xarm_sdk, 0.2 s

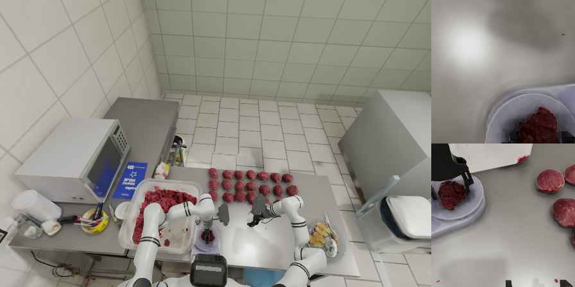R 384 -201 102, 12 40 -91, 96 -29 0, 66. L 290 31 64, -9 -1 -100, -99 -5 9, 64. Camera -41 -12 1200, 65 3 -76, 7 -100 2
right.set_servo_cartesian([383.9, -201.4, 101.8, 179.8, -24.7, 73.1])
right.set_gripper_position(850)
left.set_servo_cartesian([290.2, 31.2, 64.4, 174.9, -0.1, -87.0])
left.set_gripper_position(832)

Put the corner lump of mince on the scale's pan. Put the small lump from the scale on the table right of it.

right.set_servo_cartesian([381.5, -193.1, 112.2, 179.6, -24.3, 74.8])
left.set_servo_cartesian([292.3, 31.4, 99.6, 174.9, -0.1, -87.5])
left.set_gripper_position(775)
